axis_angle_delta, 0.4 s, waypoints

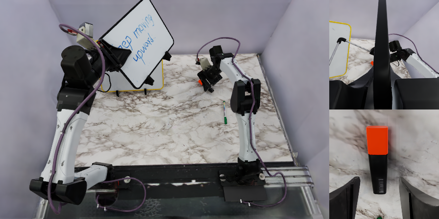R 509 -219 27, 23 21 -95, 63 -77 -2, 57. L 338 173 463, 88 -47 -2, -36 -71 61, 13. Camera -175 50 956, 50 -1 -87, -2 -100 0

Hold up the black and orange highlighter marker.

right position: 0.6 0.3 -0.9; rotation: 0.03 -1.00 -0.06 1.5; gripper: 5.8
left position: 0.0 0.0 0.0; gripper: 0.0
